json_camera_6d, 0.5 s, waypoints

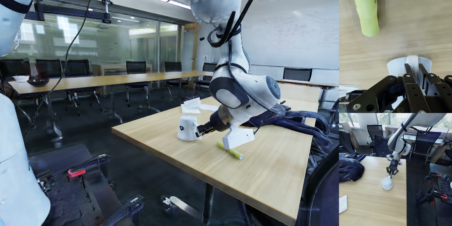R 126 86 723, -42 45 79, -84 14 -52, 16. Camera 345, 3 -95 -31
{"arm": {"position": [0.126, 0.086, 0.723], "rotation": [0.348, 0.883, -0.315, -0.839, 0.144, -0.524], "gripper": 0.016}}

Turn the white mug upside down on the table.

{"arm": {"position": [0.132, 0.090, 0.728], "rotation": [0.334, 0.896, -0.291, -0.843, 0.146, -0.518], "gripper": 0.000}}
